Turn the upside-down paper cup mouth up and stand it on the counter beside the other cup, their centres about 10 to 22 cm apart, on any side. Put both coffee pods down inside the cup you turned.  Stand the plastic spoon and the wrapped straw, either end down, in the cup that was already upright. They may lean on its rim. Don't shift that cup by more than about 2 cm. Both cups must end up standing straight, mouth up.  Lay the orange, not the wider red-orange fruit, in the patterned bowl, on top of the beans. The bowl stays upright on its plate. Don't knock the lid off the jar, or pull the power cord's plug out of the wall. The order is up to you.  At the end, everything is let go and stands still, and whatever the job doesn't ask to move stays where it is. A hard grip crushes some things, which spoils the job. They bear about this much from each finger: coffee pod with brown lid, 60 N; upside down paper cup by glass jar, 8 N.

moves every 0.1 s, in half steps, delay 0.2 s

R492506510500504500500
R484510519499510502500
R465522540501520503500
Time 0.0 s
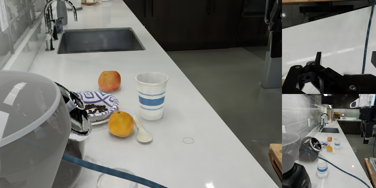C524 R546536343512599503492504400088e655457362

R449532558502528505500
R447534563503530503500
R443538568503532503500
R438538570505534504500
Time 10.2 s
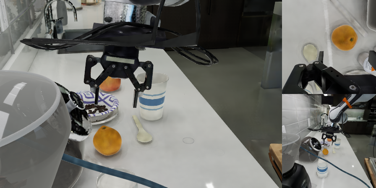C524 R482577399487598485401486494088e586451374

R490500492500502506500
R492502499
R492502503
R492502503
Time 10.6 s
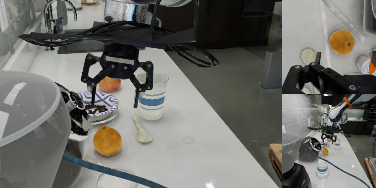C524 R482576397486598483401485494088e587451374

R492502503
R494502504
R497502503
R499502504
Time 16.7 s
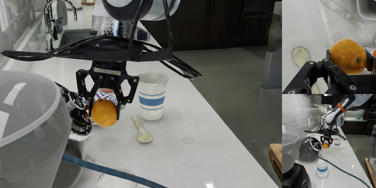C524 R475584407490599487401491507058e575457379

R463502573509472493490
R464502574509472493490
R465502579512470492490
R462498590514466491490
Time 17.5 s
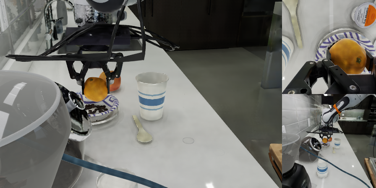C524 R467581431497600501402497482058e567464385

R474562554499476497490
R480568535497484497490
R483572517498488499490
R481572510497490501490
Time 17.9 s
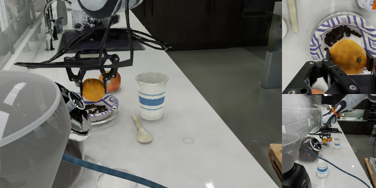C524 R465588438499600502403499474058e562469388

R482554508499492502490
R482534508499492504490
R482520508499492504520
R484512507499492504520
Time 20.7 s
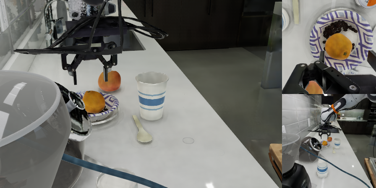C524 R463579438498600501405498470078e564468388

hold
R508500490499504502482
R519500479497506501482
R539500460495512502486
R558498441492518503500
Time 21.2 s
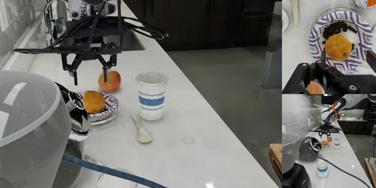C524 R464579438498600500404498471064e565467388

R564494435494520504500
R571490429493524506500
R574490426495526507500
R578490423495526507500
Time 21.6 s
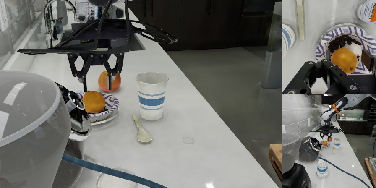C524 R472580428499600493403497478060e570462385

R561492442498522506500
R565496444502516505500
R567502445505512504500
R570506442507510503500
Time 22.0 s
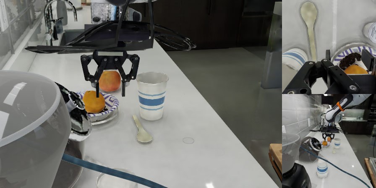C524 R481580420497599490401496485060e577457381

R558504452507508503500
R552504460510504502500
R548504471512500503500
R545506479514496501500
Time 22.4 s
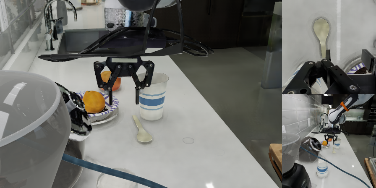C524 R488582413498599490401497486060e582454379

R539506483514496501500
R532504485514498501500
R527502487514498501500
R521500489512500503500
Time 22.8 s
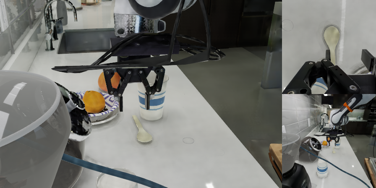C524 R494584410500600493402499481060e585452376

R519500490512500503500
R518500492512500503500
R517500494512500503500
R511498494509500504500
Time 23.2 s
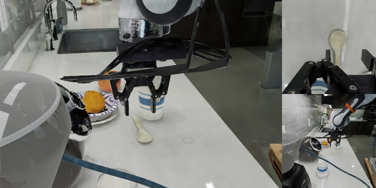C524 R497585408502600496402501479060e587451375

R506496496509502506500
R503494499509502506500
R502492501509504506500
R499492502507504505500
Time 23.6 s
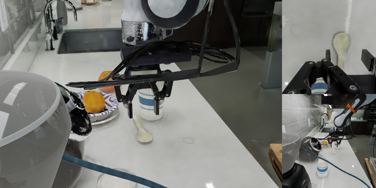C524 R499586407502600497402501478060e587451375

R499492502507504505500
R500494500505502504500
R502496501
hold
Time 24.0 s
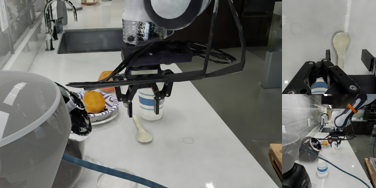C524 R498585407500600499402500479060e588450374

hold
hold
hold
hold
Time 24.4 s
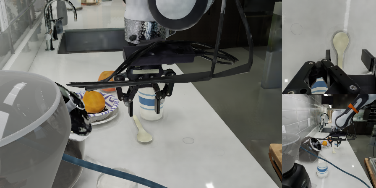C524 R499585408499600500402499479060e589450374

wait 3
R498510499
R498518499
R500540496503500499500
R500560494
R501576492503498499500
R499582491
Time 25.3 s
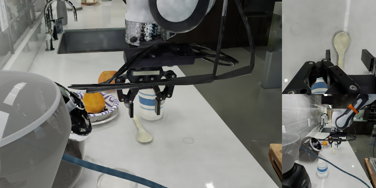C524 R499589407499600501402499479060e587451375

R498570495503500499500
R496556499
R496536500
R495524502
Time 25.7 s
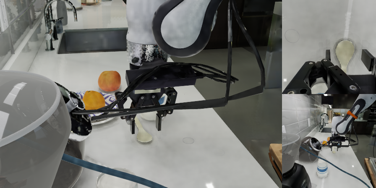C524 R500597406499600502403500478060e582453376

R497518503
R497516503
R497514503
R497512503
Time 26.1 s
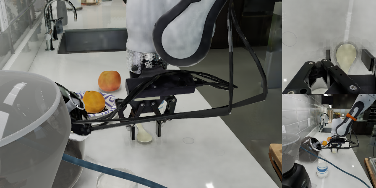C524 R500600406499600502403500478060e580454377

R497510503
R495508502
R495508502500500500460
R495508502500500500460
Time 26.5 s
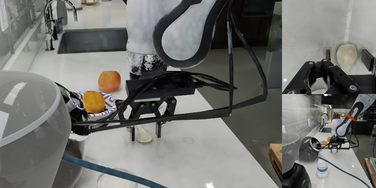C524 R500601406499600502402500478058e579454377

R495504502500500500460
R495502502500500500460
R490490498498500499464
R486478499498500499464
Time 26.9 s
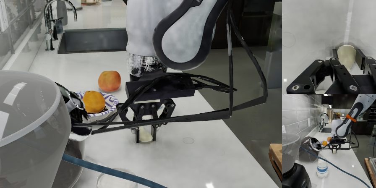C524 R500601406499600502402500478037e579455377

R479452494484500496464
R478430491469500492490
R485436490471498493490
R490448494478496496490
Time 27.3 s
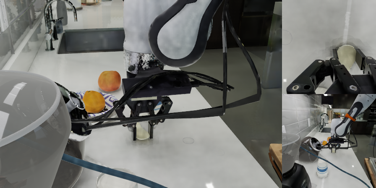C524 R497598406500600498402500480037e579455377

R501468492486496497490
R508482484490496498490
R509486482490494498490
R510486485490494498490
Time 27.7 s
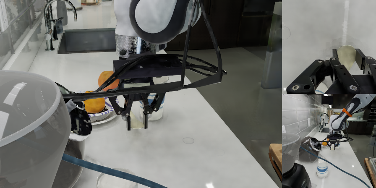C524 R495594406501600492402500480037e580454378

R508486490494496500490
R505486498
R503490499
R503496499
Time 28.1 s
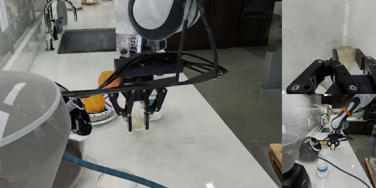C524 R495592405502599489402499478037e581454378

hold
R503504499
R503504499
R503504499
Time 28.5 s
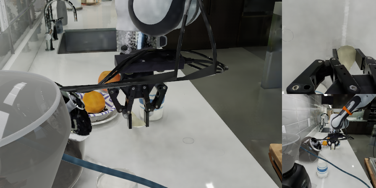C524 R495591405502599489402499478037e582454378

R503504499
hold
hold
hold
hold
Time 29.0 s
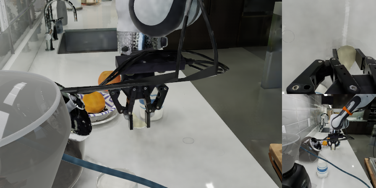C524 R496592405502599489402500478037e582453378

hold
R497486503496500499490
R494472504490500498490
R490434509478500496490
R487398516467498491490
R482366523457496489490
R478350528452496490490
